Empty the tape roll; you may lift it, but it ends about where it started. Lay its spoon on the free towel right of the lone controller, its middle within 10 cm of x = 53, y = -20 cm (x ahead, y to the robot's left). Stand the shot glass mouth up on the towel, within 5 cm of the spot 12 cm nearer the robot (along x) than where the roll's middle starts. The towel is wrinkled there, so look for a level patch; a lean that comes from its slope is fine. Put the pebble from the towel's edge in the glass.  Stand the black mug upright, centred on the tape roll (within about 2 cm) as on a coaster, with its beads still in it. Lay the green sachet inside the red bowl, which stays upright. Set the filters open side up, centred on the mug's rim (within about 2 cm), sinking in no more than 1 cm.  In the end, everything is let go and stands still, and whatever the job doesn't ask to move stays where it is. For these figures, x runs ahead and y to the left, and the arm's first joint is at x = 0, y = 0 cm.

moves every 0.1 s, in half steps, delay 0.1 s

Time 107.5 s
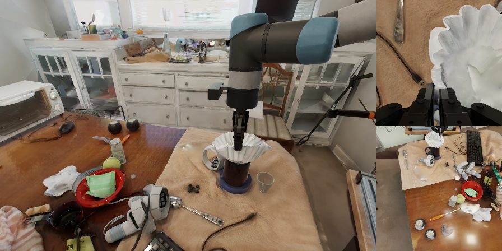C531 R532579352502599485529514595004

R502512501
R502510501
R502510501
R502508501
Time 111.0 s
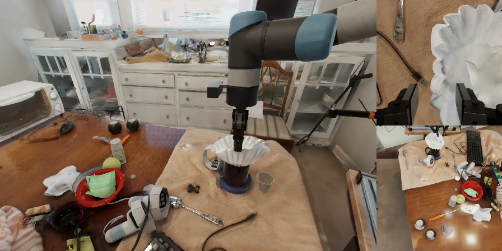C531 R532576353503599484529514595034

R498364506502500501540
R499362504502500501540
R501386503502500501540
R502410501502500501528
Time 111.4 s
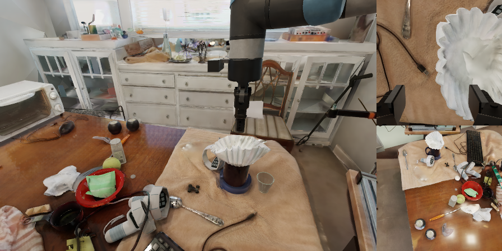C531 R531559354503599485529514595071

R500440500502500501515
R500462500500500500510
R500478500500500500506
R500486500
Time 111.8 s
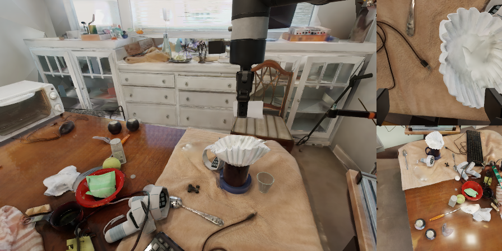C531 R531553354503599485529514595085

R500490500
R500492500
R499494502
R499496502
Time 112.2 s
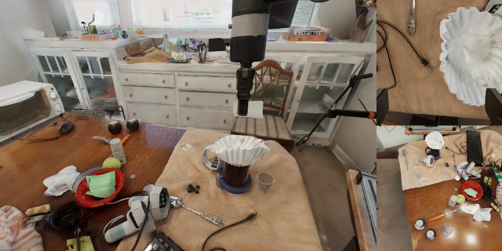C531 R531552354503599485529514595085

hold
hold
hold
hold
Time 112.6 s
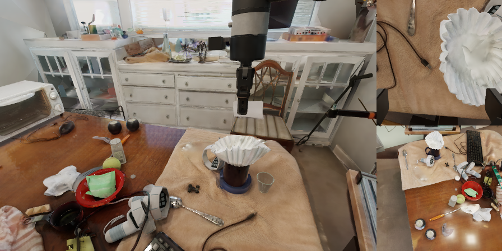C531 R531552354503599485529514595085

hold
hold
hold
hold
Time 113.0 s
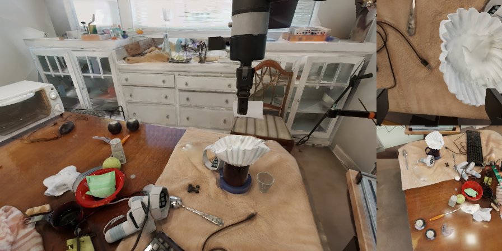C531 R531552354503599485529514595085

hold
hold
hold
hold
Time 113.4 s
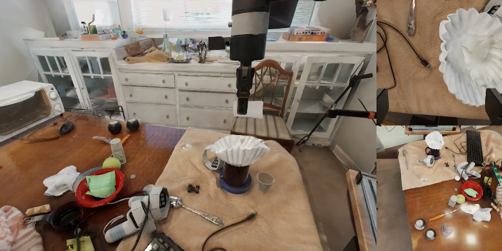C531 R531552354503599485529514595085

hold
hold
hold
hold
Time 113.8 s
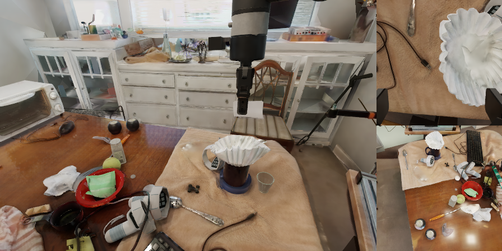C531 R531552354503599485529514595085

done
